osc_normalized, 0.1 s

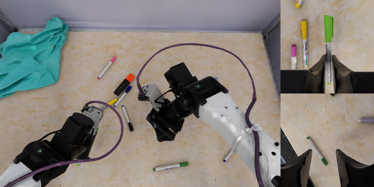R 279 -82 105, -17 53 -83, 81 -40 -42, 49. L 239 165 69, 39 -11 -91, -37 -93 -4, 9. Camera 163 -17 747, 36 1 -93, 1 -100 -1

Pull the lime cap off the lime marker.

[0.000, 0.000, 0.000, 0.000, 0.000, 0.000, -0.10, 0.009, -0.043, 0.013, 0.048, -0.024, -0.096, 1.00]
